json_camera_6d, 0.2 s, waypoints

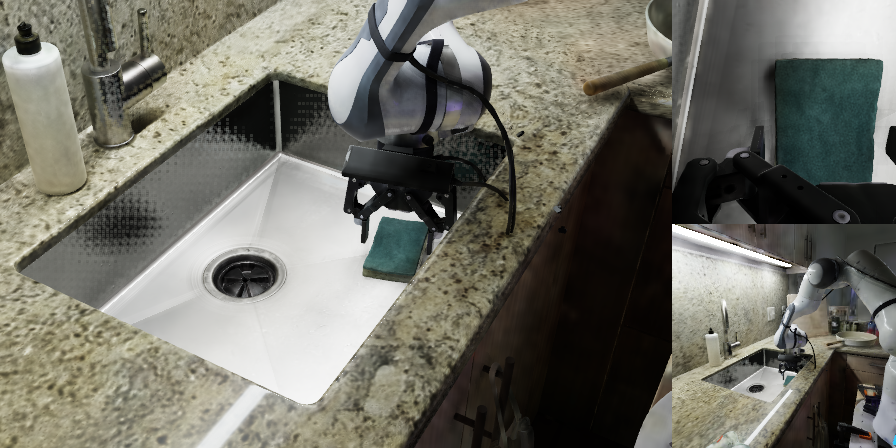R 84 31 1182, -3 86 51, -96 -16 22, 87. Camera 779, 0 -78 -62
{"arm": {"position": [0.084, 0.031, 1.182], "rotation": [-0.270, 0.483, -0.833, -0.962, -0.164, 0.217], "gripper": 0.087}}

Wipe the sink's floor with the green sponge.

{"arm": {"position": [0.085, 0.032, 1.184], "rotation": [-0.268, 0.493, -0.828, -0.963, -0.168, 0.211], "gripper": 0.087}}
